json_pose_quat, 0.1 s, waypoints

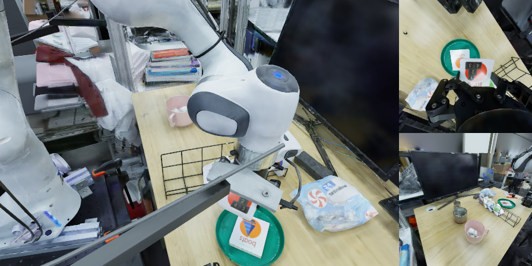R 448 -252 141, -3 7 -100, -58 81 7, 87. Camera 202 -527 667, 33 68 -66, 90 -43 0
{"arm": {"position": [0.448, -0.252, 0.141], "rotation": [0.004, 0.302, -0.953, -0.035], "gripper": 0.087}}

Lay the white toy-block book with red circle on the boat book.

{"arm": {"position": [0.460, -0.295, 0.059], "rotation": [0.015, 0.332, -0.943, -0.030], "gripper": 0.075}}
